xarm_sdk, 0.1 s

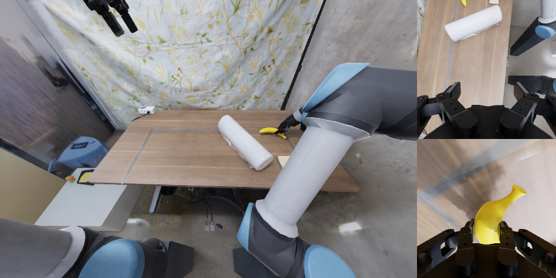R 690 -454 44, 22 37 -90, -87 50 -1, 33. L 451 240 609, 3 -31 -95, -100 -9 0, 85. Camera 37 15 630, 69 3 -72, 3 -100 -2
right.set_servo_cartesian([689.7, -454.4, 43.9, -179.5, 25.5, -119.7])
right.set_gripper_position(332)
left.set_servo_cartesian([450.6, 240.0, 608.6, -180.0, -18.0, -84.7])
left.set_gripper_position(849)

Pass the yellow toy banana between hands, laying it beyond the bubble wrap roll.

right.set_servo_cartesian([688.7, -452.5, 34.2, -179.9, 25.5, -119.9])
right.set_gripper_position(0)
left.set_servo_cartesian([450.9, 239.9, 608.4, -180.0, -17.9, -84.8])
